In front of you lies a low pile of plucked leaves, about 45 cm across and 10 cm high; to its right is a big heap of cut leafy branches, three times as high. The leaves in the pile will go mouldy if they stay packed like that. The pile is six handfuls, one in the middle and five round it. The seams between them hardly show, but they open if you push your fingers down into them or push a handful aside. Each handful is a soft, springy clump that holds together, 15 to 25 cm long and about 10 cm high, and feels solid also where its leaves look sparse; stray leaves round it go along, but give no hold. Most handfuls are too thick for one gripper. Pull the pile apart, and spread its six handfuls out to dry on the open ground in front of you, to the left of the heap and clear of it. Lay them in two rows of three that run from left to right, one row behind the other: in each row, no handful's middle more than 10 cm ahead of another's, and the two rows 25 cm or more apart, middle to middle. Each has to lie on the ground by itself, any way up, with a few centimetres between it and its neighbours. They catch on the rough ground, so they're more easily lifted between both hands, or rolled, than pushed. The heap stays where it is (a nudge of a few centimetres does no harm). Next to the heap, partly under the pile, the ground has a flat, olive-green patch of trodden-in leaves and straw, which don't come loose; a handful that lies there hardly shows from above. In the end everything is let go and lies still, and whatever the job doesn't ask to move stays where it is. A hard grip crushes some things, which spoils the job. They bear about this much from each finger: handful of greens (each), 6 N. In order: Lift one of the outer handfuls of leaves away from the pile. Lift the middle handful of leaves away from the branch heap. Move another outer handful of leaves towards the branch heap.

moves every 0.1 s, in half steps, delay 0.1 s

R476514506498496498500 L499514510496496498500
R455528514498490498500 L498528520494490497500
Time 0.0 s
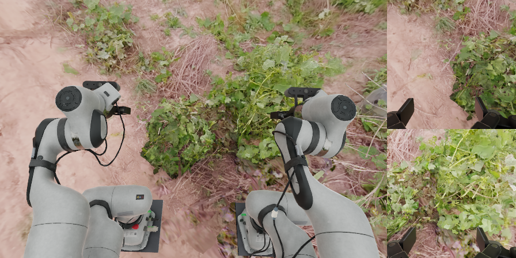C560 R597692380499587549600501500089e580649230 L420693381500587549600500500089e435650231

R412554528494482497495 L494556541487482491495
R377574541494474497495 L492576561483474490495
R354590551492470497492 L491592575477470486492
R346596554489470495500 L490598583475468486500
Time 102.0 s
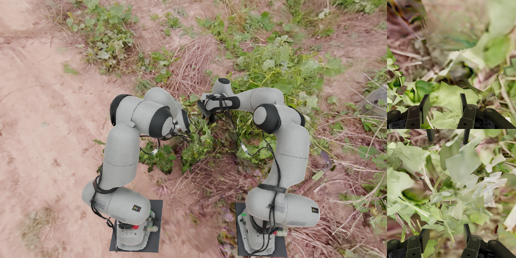C560 R524809445478596485445500584054e586678368 L495806426524596512454500589049e458654352

hold
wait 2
R498506498 L500506502
R498510498 L500512502
R494514497 L504518504
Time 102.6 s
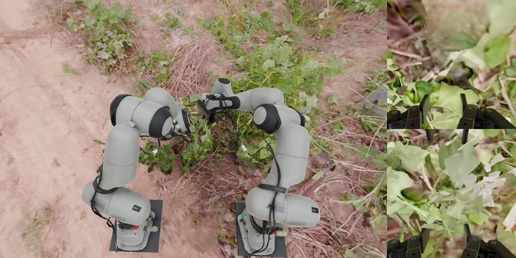C560 R524810445478596485445500584054e586678368 L495806426524596512454501589049e458654352

R489518495 L509522509
R483510493 L515516515
R481504492 L520508520
R481500492 L520500518
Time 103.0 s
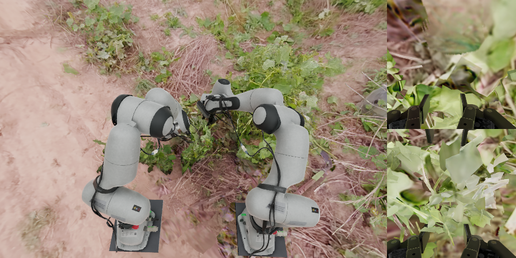C560 R524811444478596485445500584054e586679368 L494808425523597511455501589049e458655353

R483498493 L517494514
R485498493 L515496511
R491500495 L511496509
R496500496 L509498507
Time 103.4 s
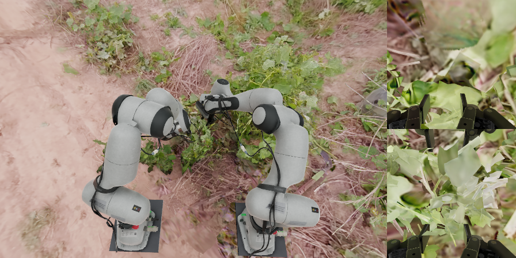C560 R522810444477596485445500583054e585679368 L496808427524596511455501589049e458656354

R496500496 L509498507
R496500496 L509498507
R496500496 L509498507
R498500496 L507498505
R502500496 L504500504
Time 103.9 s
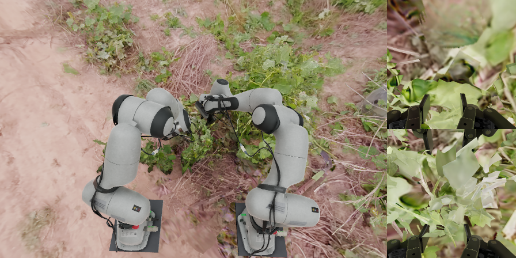C560 R521810444477596485445500583054e585679368 L496808427524596512455501589049e459656353

R504500496 L502502504
R504500496 L500502504
R504498496 L500502504
R504496498
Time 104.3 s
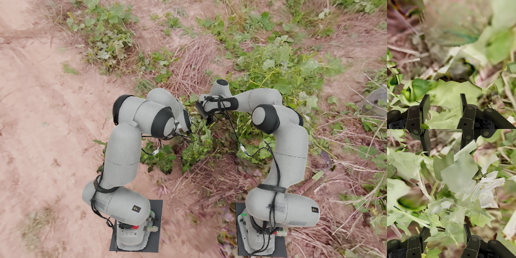C560 R521811444477596486446499584054e585679368 L497808427524596512455500589049e459656353

R504496498
R504496496
R504496496
R504498496
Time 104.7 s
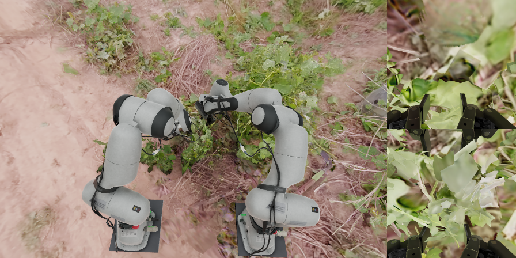C560 R521811444478596486446499584054e584679368 L497808427524596512455500589049e459656353

R504498496
R504498498
hold
hold
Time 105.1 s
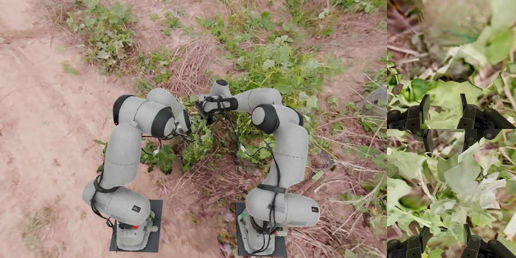C560 R521810443478597486445500584054e584678368 L497808427524596512455500589049e459656354

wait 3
R500500500 L504498502
R498500498 L506498501
R496494498 L511494505
R496490496 L515488507
R498478498 L517478507
R502468498 L517468507
